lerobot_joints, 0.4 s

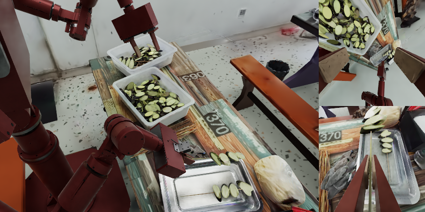R joints 115 -74 -105 -110 -1 86 31, 438 -342 129, 67 -16 -72, -24 -97 -1, 3. L joints 21 104 -42 -86 -44 102 -120, 447 27 310, 24 -44 -87, 69 -55 47, 73. Camera 207 -660 751, 27 65 -71, 92 -39 -1
{"right_j1.pos": 114.9, "right_j2.pos": -74.2, "right_j3.pos": -105.4, "right_j4.pos": -109.8, "right_j5.pos": -1.1, "right_j6.pos": 85.8, "right_j7.pos": 31.2, "right_grip.pos": 4, "left_j1.pos": 20.9, "left_j2.pos": 103.5, "left_j3.pos": -42.3, "left_j4.pos": -86.5, "left_j5.pos": -44.1, "left_j6.pos": 101.5, "left_j7.pos": -120.0, "left_grip.pos": 99}

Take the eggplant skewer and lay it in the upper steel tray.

{"right_j1.pos": 113.2, "right_j2.pos": -70.7, "right_j3.pos": -113.2, "right_j4.pos": -99.2, "right_j5.pos": -2.3, "right_j6.pos": 73.0, "right_j7.pos": 40.2, "right_grip.pos": 1, "left_j1.pos": 21.1, "left_j2.pos": 103.4, "left_j3.pos": -42.2, "left_j4.pos": -86.4, "left_j5.pos": -44.2, "left_j6.pos": 101.5, "left_j7.pos": -119.9, "left_grip.pos": 100}
